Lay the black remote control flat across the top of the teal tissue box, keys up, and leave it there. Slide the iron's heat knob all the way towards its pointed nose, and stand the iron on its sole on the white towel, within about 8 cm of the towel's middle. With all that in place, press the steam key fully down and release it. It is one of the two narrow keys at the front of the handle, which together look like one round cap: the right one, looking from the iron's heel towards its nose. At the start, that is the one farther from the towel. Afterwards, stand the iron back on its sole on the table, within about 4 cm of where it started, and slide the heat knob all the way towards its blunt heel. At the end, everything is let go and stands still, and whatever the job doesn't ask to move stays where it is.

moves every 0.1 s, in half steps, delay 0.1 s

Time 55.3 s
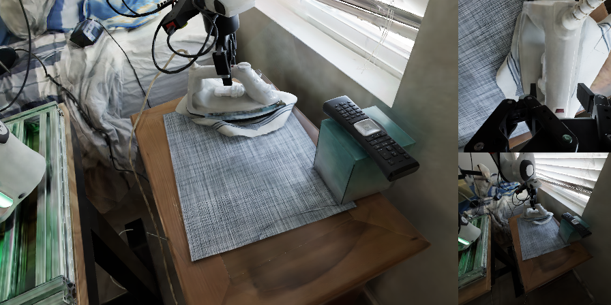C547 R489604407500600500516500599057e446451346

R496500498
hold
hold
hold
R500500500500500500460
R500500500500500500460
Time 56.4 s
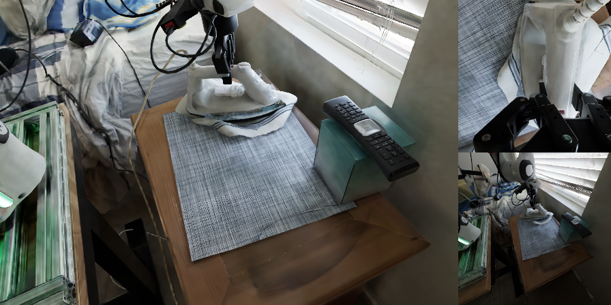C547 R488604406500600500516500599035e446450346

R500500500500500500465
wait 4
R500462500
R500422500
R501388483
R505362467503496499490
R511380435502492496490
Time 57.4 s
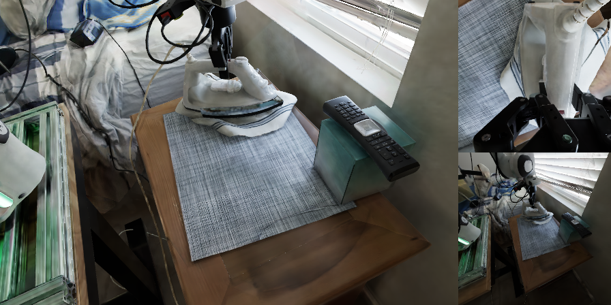C547 R487596406498600500517501599035e441446343

R511408409500490496490
R509440395500490496490
R505460419502492496490
R506470426504490495490
R512470431507490494490
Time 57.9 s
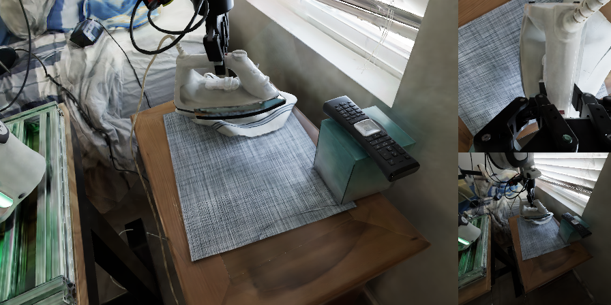C547 R486587389497600497513504599035e430437336

R517470427508488492490
R521470442506490492490
R523470436506490492490
R525468432506490492490
R525468423507490490490
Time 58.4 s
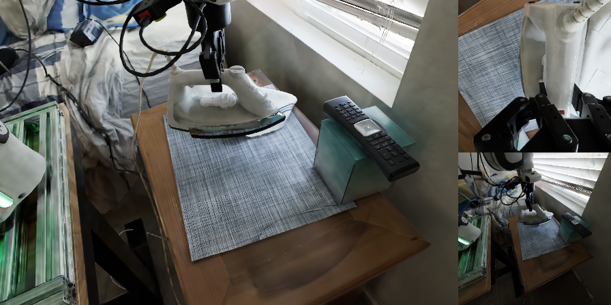C547 R485588376495600497509503600035e426435333

R527470438507490490490
R527470433505490489490
R528472429505488489490
R531472420505488489490
R530472435503490488490
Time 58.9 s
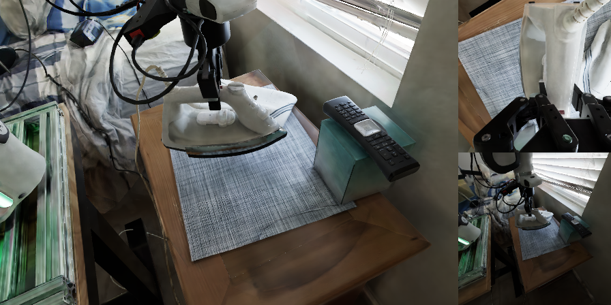C547 R484587360495600499505501600035e421433331

R535474430503490488490
R537474425503488488490
R539476415503486488490
R540476428503490488490
R542478424503484488490
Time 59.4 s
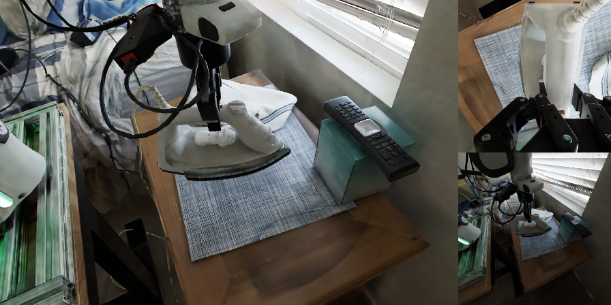C547 R485587346495600499500501600035e418432329

R543480421503478488490
R546482415503474488490
R551486409503464488490
R557490405502456490490
R554492425502460490490
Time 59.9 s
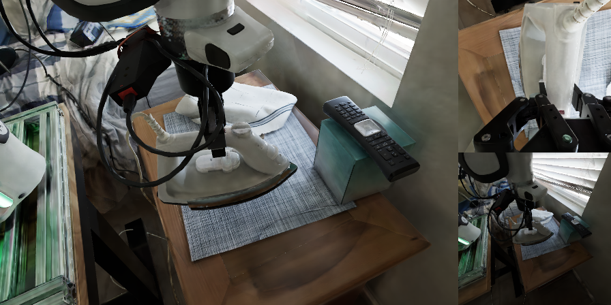C547 R486588331496600499485500599035e419432325

R564498428502456490490
R574504430504450491490
R582510427504444491490
R586516422504442491490e551530444
R584530427506446492490e559538440
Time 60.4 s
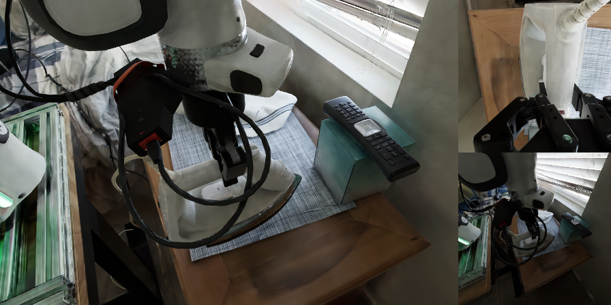C547 R491590318496600498458500591035e422434318

R579540434506450492490
R568552458503464493490
R561556476501478492490
R552552490501486492490
R548544495501492492490
